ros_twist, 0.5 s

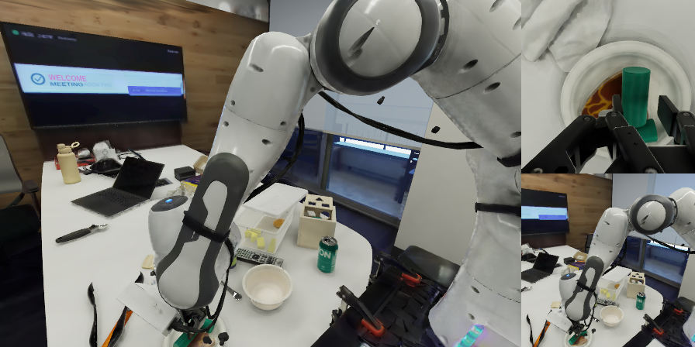R 456 373 60, 0 0 -100, 94 33 0, 39. Camera 43 505 609, 71 -62 -34, -65 -76 3

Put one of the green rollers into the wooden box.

twist: {linear: {x: -0.003, y: -0.002, z: -0.026}, angular: {x: 0.00, y: 0.00, z: 0.00}}
gripper: {position: 0.040}
